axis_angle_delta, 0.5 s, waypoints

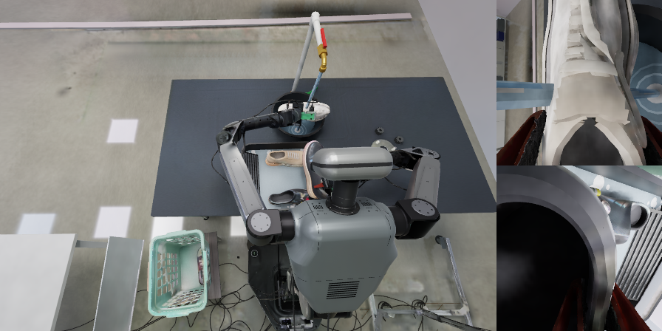R 206 -60 154, 2 57 -82, -21 81 55, 10. L 574 -17 209, 56 -51 -65, -73 7 -68, 60. Camera -67 288 1166, 36 -2 -93, -6 -100 0

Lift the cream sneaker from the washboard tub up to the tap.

right position: -0.7 1.5 -1.4; rotation: -0.15 0.99 0.07 7.8; gripper: 0.0
left position: 0.0 0.0 0.0; rotation: 0.57 0.04 0.82 0.2; gripper: 2.1
